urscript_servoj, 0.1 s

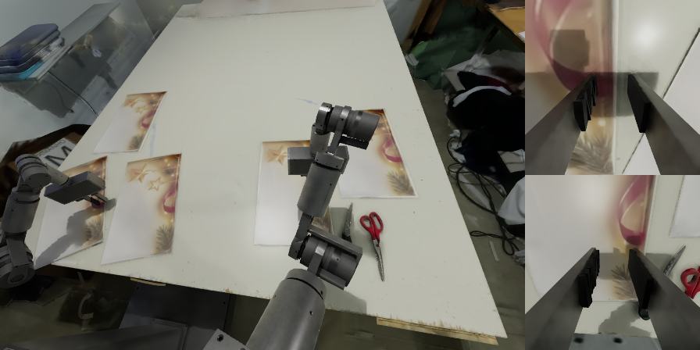R joints 143 -53 -75 -74 2 133 -25, 549 -610 137, 0 0 -100, 9 -100 0, 27. L joints 54 97 -74 -84 2 124 -63, 453 293 22, 1 -1 -100, 49 -87 1, 29. Camera 179 -565 776, 51 17 -84, 14 -98 -12
servoj([2.4990, -0.9174, -1.3143, -1.2932, 0.0407, 2.3142, -0.4327]) # right
rq_move(182) # right
servoj([0.9464, 1.6893, -1.2856, -1.4651, 0.0400, 2.1573, -1.0909]) # left
rq_move(179) # left

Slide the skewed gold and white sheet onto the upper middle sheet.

rq_move(184) # right
servoj([0.9517, 1.6855, -1.2851, -1.4579, 0.0371, 2.1460, -1.0909]) # left
rq_move(198) # left
